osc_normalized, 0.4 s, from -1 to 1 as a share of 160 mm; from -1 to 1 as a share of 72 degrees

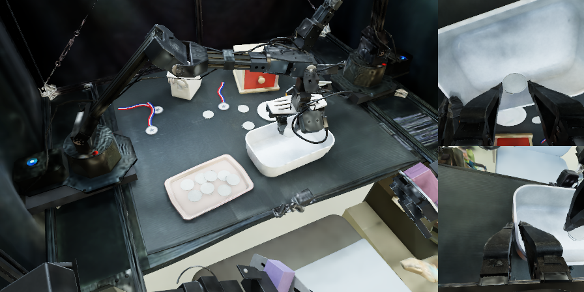R -144 -167 72, -86 8 -51, -3 98 20, 5. L -148 -59 77, 2 2 -100, 20 98 2, 36. Camera -635 377 680, 62 -28 -73, -41 -91 0

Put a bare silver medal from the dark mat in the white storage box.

[0.000, 0.000, 0.000, 0.000, 0.000, 0.000, 0.97, -0.055, -0.055, -0.349, 0.002, 0.000, -0.033, 0.19]
